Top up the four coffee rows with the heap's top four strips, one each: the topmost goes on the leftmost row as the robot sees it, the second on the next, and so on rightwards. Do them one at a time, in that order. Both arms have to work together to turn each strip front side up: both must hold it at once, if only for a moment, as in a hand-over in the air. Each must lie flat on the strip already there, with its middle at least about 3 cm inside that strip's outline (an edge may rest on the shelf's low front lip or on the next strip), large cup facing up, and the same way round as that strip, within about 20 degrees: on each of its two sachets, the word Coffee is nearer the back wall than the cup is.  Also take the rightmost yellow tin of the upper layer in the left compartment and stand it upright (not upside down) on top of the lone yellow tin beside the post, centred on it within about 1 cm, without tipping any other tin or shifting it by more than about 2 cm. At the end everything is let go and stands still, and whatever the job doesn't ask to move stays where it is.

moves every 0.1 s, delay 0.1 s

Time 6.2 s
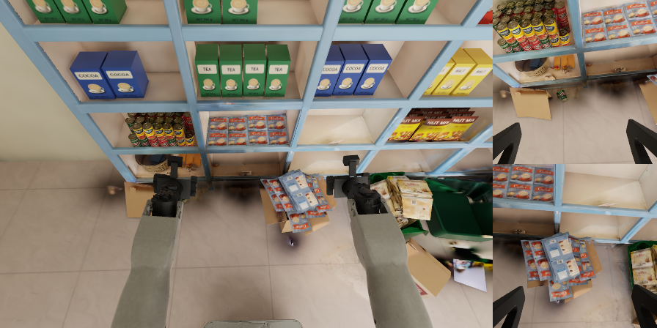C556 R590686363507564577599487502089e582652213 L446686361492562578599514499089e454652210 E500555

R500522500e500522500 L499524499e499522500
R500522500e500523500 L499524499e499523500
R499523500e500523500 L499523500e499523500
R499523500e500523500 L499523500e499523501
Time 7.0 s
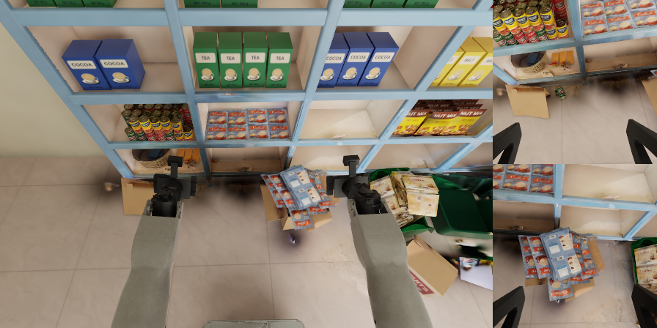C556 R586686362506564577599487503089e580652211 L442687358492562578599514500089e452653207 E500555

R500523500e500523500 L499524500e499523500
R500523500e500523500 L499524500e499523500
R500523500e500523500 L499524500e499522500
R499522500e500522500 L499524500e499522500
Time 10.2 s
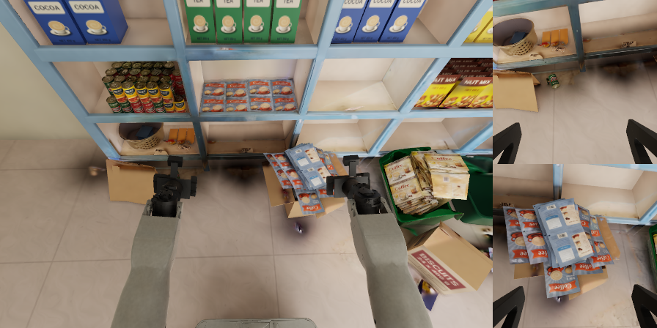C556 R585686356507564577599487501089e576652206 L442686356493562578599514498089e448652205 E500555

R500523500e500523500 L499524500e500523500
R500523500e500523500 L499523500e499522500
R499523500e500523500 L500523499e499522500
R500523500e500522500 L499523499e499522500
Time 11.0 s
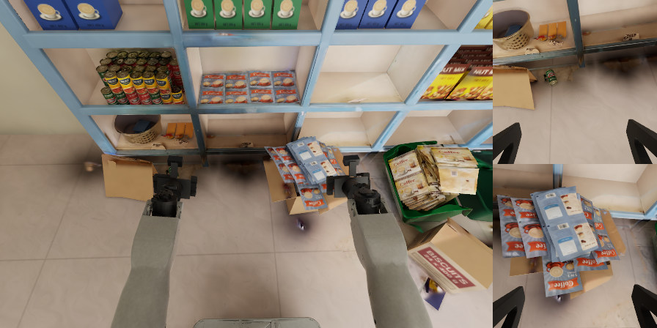C557 R583689357506564577599487503089e577655207 L439690354492562578599514499089e449655204 E500555

R499506500e500506500 L500507500e499506500
R500504500e500505500 L499505500e499505500
R500504500e500506500 L499505500e499506500
R499505500e500507500 L499505500e499507500
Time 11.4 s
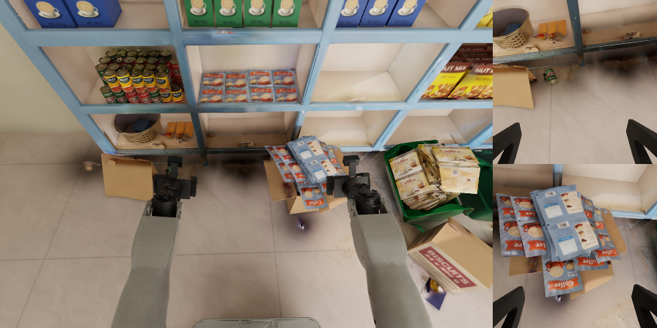C557 R583689358506564577599487503089e577655207 L439690354492562578599514499089e449655204 E500555

R500506500e500507500 L499506500e499507500
R500505500e500505500 L500505500e500505500
R500504500e500506500 L500505500e500506500
R499504500e500506500 L500505500e499506500
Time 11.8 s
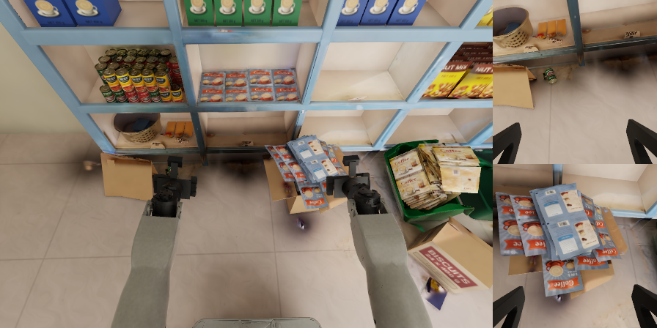C556 R587683364506564577599487503089e580649213 L443684361492562578599514499089e453649210 E500555

R499505500e500506500 L499506500e499506500
R500504500e500505500 L499505500e499505500
R500504500e500505500 L499505500e499505500
R499504500e500506500 L499504500e499506500
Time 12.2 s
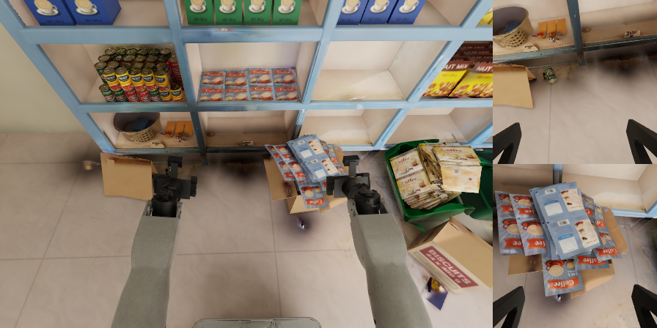C556 R587683364506564577599487503089e580649213 L443684361492562578599514499089e453649210 E500555

R500505500e500507500 L499505500e499507500
R500504500e500506500 L500505500e500506500
R500503500e500503500 L500503500e500503500
R500502500e500502500 L500502500e499502500
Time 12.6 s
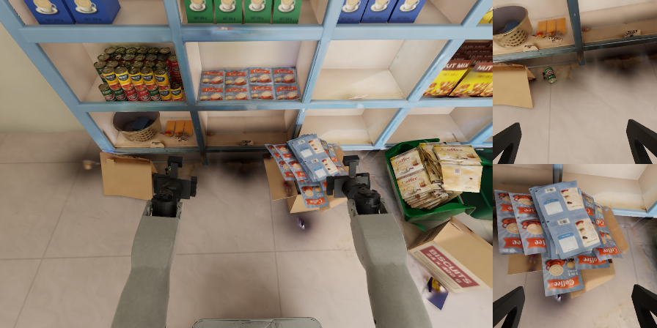C556 R584683365507564577599487502089e576649215 L441684363493562578599514498089e448649212 E500555

R499501500e500502500 L499502500e499502500
Re500502500 L499502500e499502500
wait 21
R500502499
hold
hold
B504498500
B509496500
B513494500
B517492500
B518491500
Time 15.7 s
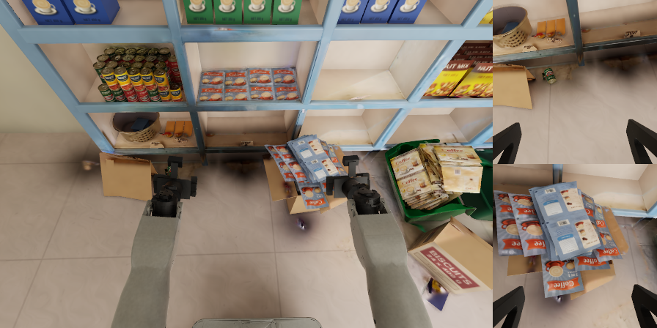C556 R584683365507564576599487502089e576649215 L441684364493562578599514498089e449649213 E500555

B518490500
B518490500
B518490500
B518490500
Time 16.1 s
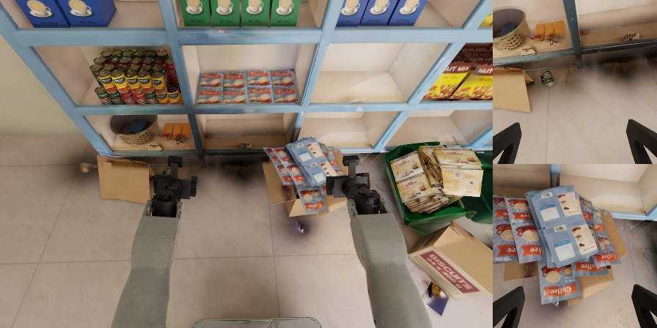C556 R591689364507564577599487502089e583655213 L448689362493562578599514498089e455655211 E500555

B518491500
B518491500
B518491500
B518490500
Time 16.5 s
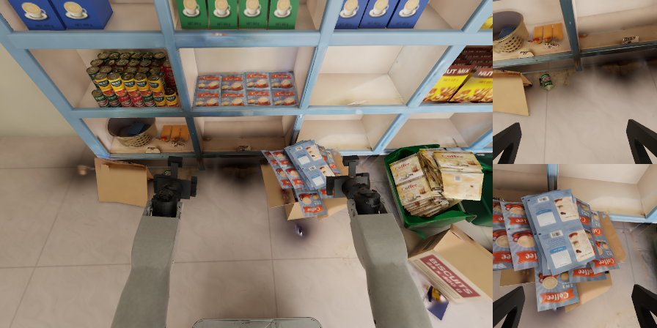C556 R591687366507564577599487502089e584653216 L448688364493562578599514499089e456653213 E500555

B518490500
B518490500
B518490500
B518490500
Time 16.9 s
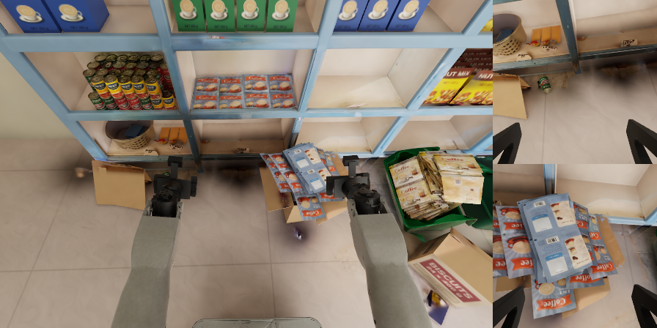C556 R583685358507564577599487502089e575651207 L439686356492562578599514499089e448651205 E500555

B518490500
B518491500
B518491500
B518491500
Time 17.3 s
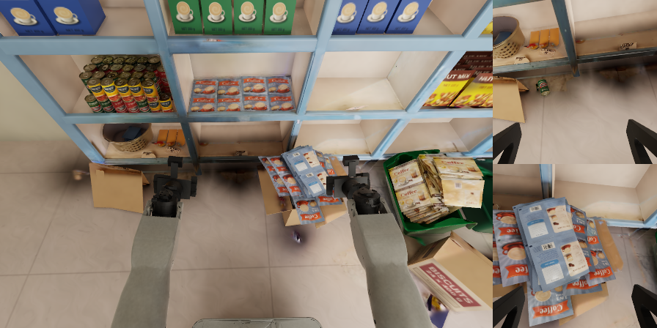C556 R586687363506564577599487503089e579653213 L443687361492562578599514499089e451653210 E500555

B518490500
B517490500
B517490500
B517490500
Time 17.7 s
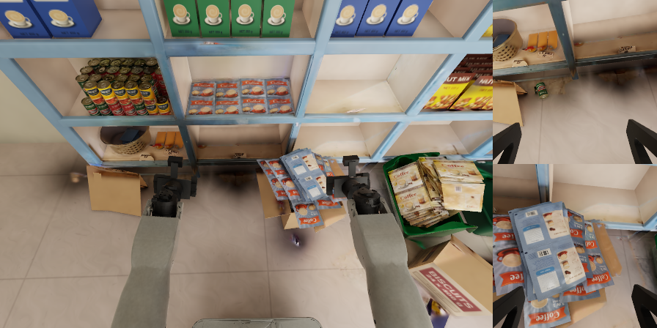C557 R583683362506564577599487502089e576649212 L439684360492562578599514499089e448649209 E500555

B518491500
B518491500
B518491500
B518490500
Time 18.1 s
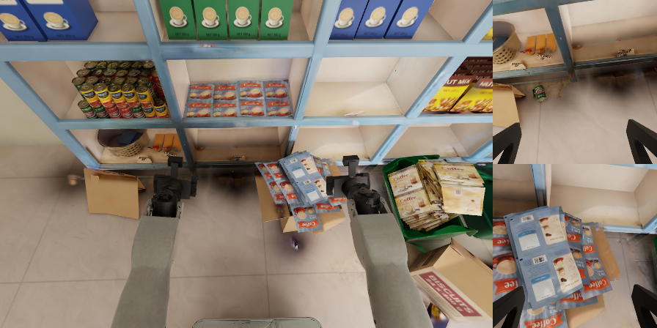C556 R586686361507564576599487501089e577653210 L443687360493562578599514498089e450653209 E500555

B518490500
B518490500
B518490500
B518490500
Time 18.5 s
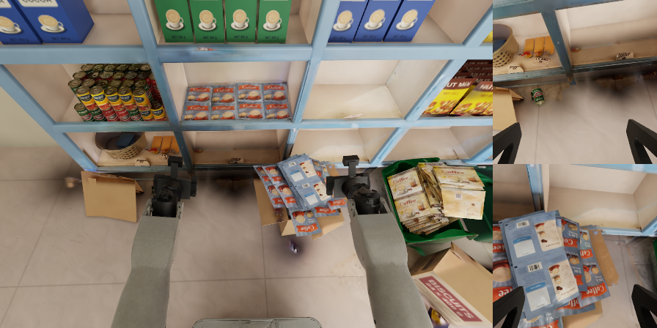C556 R587686365507564577599487502089e578652215 L443687364493562578599514498089e451652213 E500555

B518490500
B518491500
B518491500
B518491500
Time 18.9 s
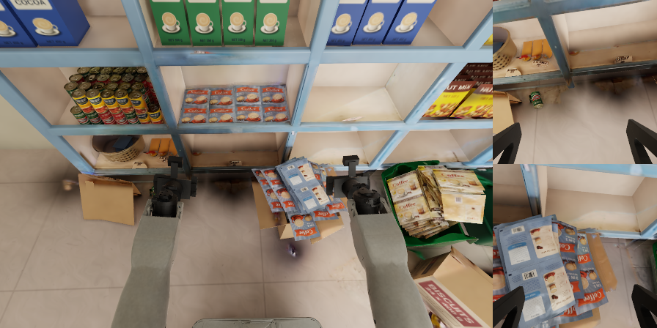C556 R588685362506564577599487502089e581651212 L444686360492562578599514499089e453651209 E500555

B518490500
B518490500
B518490500
B518490500
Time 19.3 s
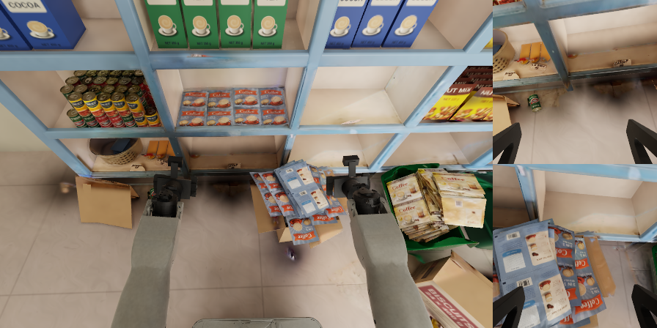C557 R586685363506564577599487503089e580651213 L443686360492562578599514499089e453652209 E500555

B518490500
B518491500
B518491500
B518491500
